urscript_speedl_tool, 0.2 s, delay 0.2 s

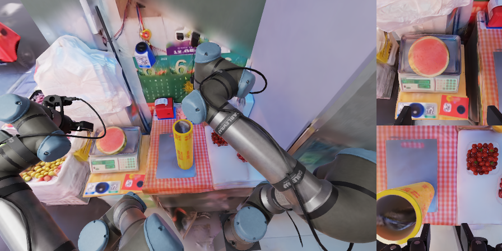R 46 567 500, -1 100 8, 100 1 8, 40. L -465 572 439, -4 89 46, 100 0 9, 87. Camera 1166, -2 78 63, 100 2 0

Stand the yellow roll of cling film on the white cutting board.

speedl(in_tool([0.002, -0.010, 0.029, 0.04, -0.02, 0.00]), a=5) # right
rq_move(139) # right
speedl(in_tool([0.000, 0.000, 0.000, 0.00, 0.00, 0.00]), a=5) # left
rq_move(1) # left
